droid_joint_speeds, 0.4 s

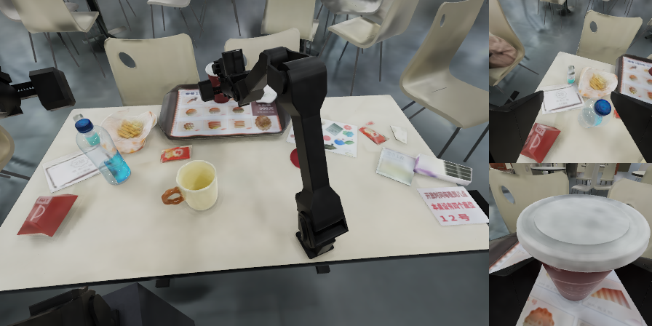R joints 2 125 73 26 0 0, 587 -211 72, 90 3 -43, 3 -100 0, 85. L joints 0 71 74 -43 0 -1, 359 229 271, 76 0 -65, 1 -100 1, 86. Camera -126 -2 547, 58 -24 -78, -38 -92 0

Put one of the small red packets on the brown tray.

[0.00, -0.10, -0.13, 0.03, 0.00, 0.00, 0.00, 0.00, 0.00, 0.00, 0.00, 0.00, 0.00, 0.00]
